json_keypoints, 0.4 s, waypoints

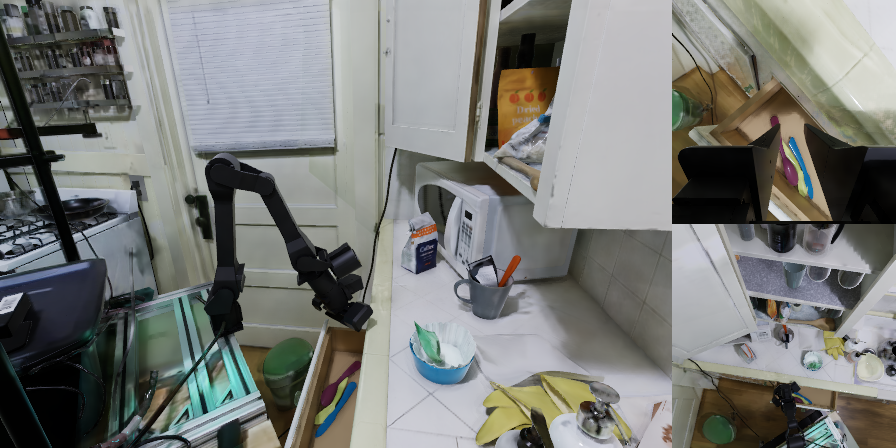R 286 -105 -39, 44 -14 -89, 11 -97 21, 27. Camera -73 -691 510, 45 82 -36, 87 -50 -4
{"arm": {"points": [233.1, -88.3, 67.7, 283.6, -82.8, -43.6, 288.6, -128.1, -33.7]}}

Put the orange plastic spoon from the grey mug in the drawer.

{"arm": {"points": [294.4, -80.4, 138.3, 289.4, -77.5, 16.1, 296.8, -123.1, 23.7]}}
